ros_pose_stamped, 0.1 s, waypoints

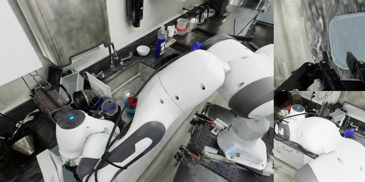R 518 530 103, 8 22 -97, 93 -36 0, 34. Camera 219 557 784, 37 -59 -72, -84 -54 0
pose: {position: {x: 0.5177, y: 0.5302, z: 0.1028}, orientation: {x: -0.818, y: -0.563, z: -0.098, w: 0.069}}
gripper: {position: 0.0339}

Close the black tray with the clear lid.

pose: {position: {x: 0.5302, y: 0.5457, z: 0.0437}, orientation: {x: -0.778, y: -0.617, z: -0.093, w: 0.074}}
gripper: {position: 0.0333}
